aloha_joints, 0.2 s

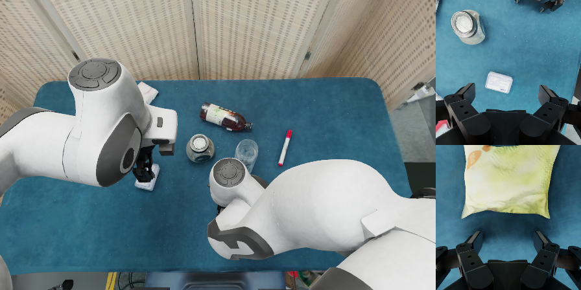R joints 13 18 14 -151 -20 167 106, 353 -35 17, 0 0 -100, -97 25 0, 70. L joints -4 -19 -9 -145 -4 125 33, 411 155 265, -1 0 -100, -100 -4 1, 85. Camera 187 -13 879, 39 1 -92, 2 -100 0
[-0.061, -0.333, -0.164, -2.524, -0.068, 2.187, 0.573, 1.00, 0.228, 0.307, 0.246, -2.639, -0.348, 2.919, 1.846, 0.82]

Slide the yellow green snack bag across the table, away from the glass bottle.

[-0.061, -0.334, -0.164, -2.524, -0.068, 2.187, 0.573, 1.00, 0.173, 0.258, 0.269, -2.695, -0.336, 2.927, 1.781, 0.82]
